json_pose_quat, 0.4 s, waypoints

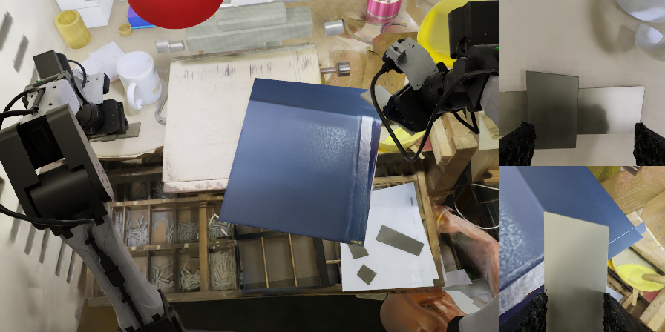R 384 -140 185, 41 40 -82, 71 -70 1, 37. L 434 422 47, 42 -4 -91, 15 -98 11, 61. Camera -111 24 816, 51 11 -86, 7 -99 -8
{"right": {"position": [0.384, -0.140, 0.185], "rotation": [0.113, -0.880, -0.368, -0.278], "gripper": 0.037}, "left": {"position": [0.434, 0.422, 0.047], "rotation": [0.038, 0.973, 0.083, 0.213], "gripper": 0.061}}

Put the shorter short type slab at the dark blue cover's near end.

{"right": {"position": [0.396, -0.068, 0.187], "rotation": [0.153, -0.825, -0.490, -0.236], "gripper": 0.000}, "left": {"position": [0.446, 0.445, 0.052], "rotation": [-0.015, 0.975, 0.086, 0.203], "gripper": 0.060}}
